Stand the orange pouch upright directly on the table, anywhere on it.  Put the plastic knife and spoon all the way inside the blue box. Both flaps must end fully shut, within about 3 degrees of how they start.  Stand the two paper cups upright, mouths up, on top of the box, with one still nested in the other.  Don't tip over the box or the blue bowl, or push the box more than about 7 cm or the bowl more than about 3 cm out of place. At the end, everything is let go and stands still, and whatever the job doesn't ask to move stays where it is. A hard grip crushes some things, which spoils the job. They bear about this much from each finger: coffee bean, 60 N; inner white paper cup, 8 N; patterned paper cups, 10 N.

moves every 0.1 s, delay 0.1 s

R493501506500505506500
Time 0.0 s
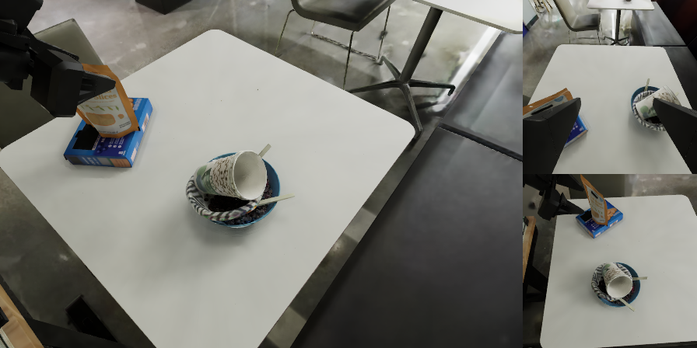C555 R444567341549563560578499437085

R486502513499510512500
R476503520499516520492
R471505524499520525492
R466505529499522528485
R466504530499523529491
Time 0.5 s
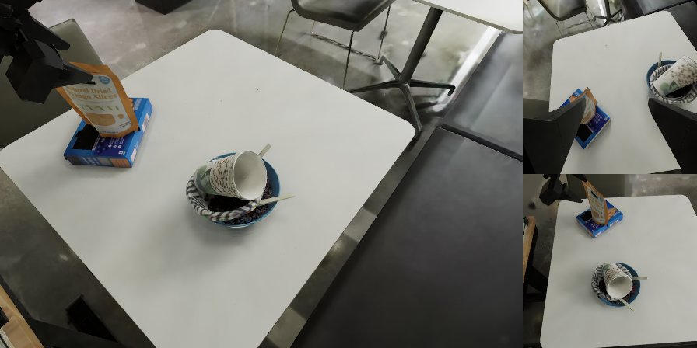C555 R433569350541578548559518421072

R464504531499523529490
R464505530499523529500
R469508526500521528500
R475511522500520526500
R484511515499515520500
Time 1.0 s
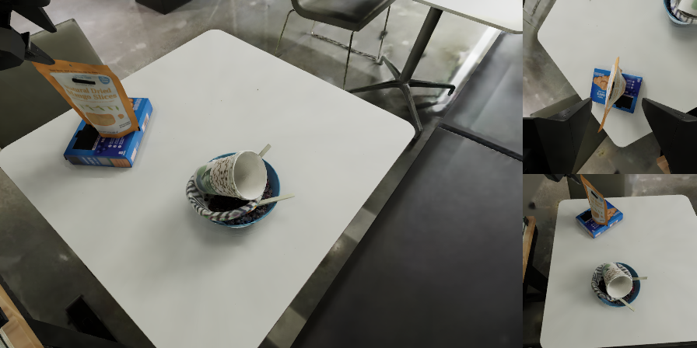C555 R417572365515593534510532406058

R491510510499511514500
R497505504500505507500
R499502501500502503500
hold
hold
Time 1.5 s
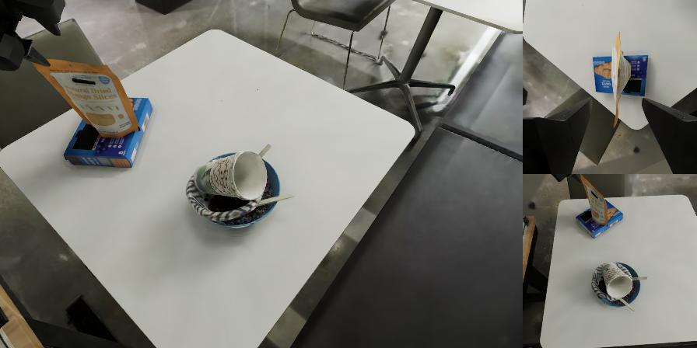C555 R414576368503595531492531405058

hold
R500509502498500500489
R500520505497500501489
R501528507495500501479
R501530508495500501491
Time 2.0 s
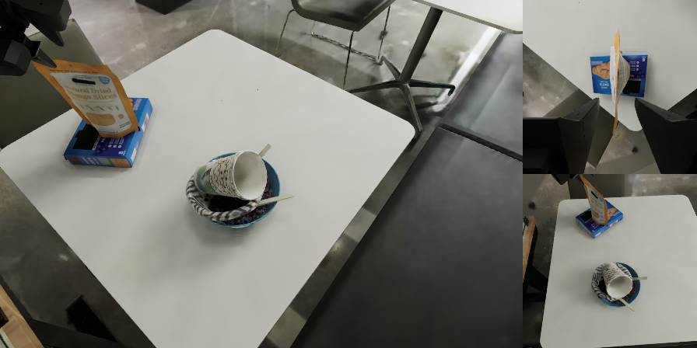C555 R414581369502596528492528404041

R501526507496500501482
R500523506497499501500
R501513503498500501471
R500505500499500500484
R500500499500500500491
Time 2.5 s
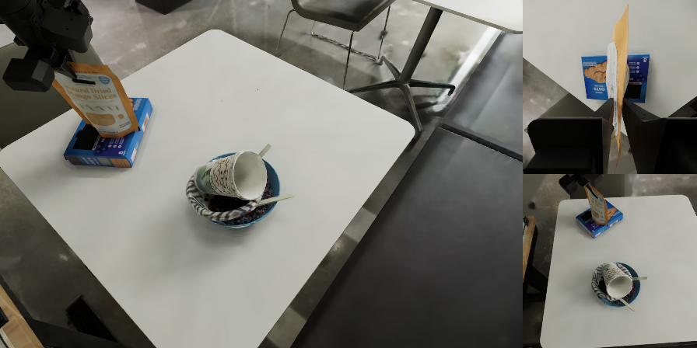C555 R414591372501597523492523403006

hold
hold
hold
R500489500
R499478500
R500483500
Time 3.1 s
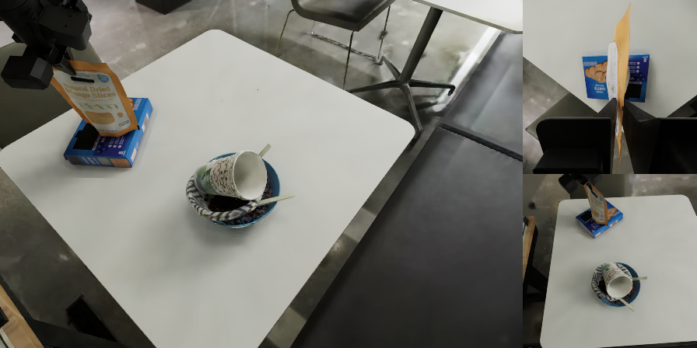C555 R414589372501597523492523403002

R500494500
hold
hold
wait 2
R505502487
R508503474501500499498
